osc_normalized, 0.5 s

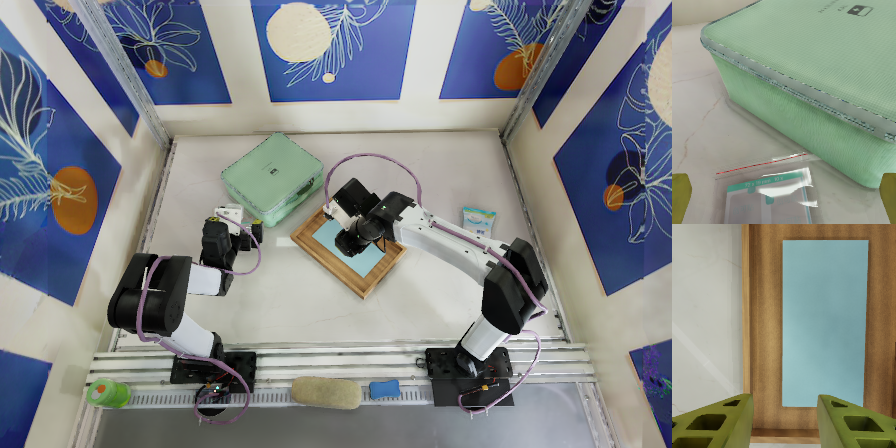R 270 -27 152, 26 29 -92, 73 -68 0, 30. L 378 277 79, 91 -4 -41, -8 -99 -9, 93. Camera -152 -2 965, 50 1 -86, -2 -100 -2

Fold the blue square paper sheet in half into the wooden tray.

done
